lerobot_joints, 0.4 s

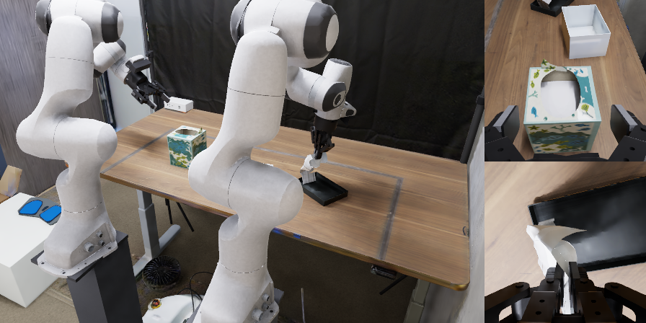R joints -7 13 4 -125 10 141 -12, 568 -260 142, 5 13 -99, -70 -71 -13, 5. L joints 16 24 18 -103 -49 85 95, 534 365 234, -2 -82 -57, -100 2 1, 74. Camera -606 -544 764, 79 38 -48, 44 -90 0
{"right_j1.pos": -7.3, "right_j2.pos": 13.4, "right_j3.pos": 4.4, "right_j4.pos": -125.2, "right_j5.pos": 10.4, "right_j6.pos": 140.7, "right_j7.pos": -11.6, "right_grip.pos": 6, "left_j1.pos": 15.9, "left_j2.pos": 24.3, "left_j3.pos": 17.8, "left_j4.pos": -102.8, "left_j5.pos": -49.0, "left_j6.pos": 85.4, "left_j7.pos": 94.7, "left_grip.pos": 88}

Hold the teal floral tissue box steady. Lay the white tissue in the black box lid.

{"right_j1.pos": -16.3, "right_j2.pos": 18.1, "right_j3.pos": 9.0, "right_j4.pos": -131.0, "right_j5.pos": 29.8, "right_j6.pos": 152.5, "right_j7.pos": -35.5, "right_grip.pos": 0, "left_j1.pos": 15.9, "left_j2.pos": 24.3, "left_j3.pos": 17.8, "left_j4.pos": -102.8, "left_j5.pos": -49.0, "left_j6.pos": 85.4, "left_j7.pos": 94.7, "left_grip.pos": 87}
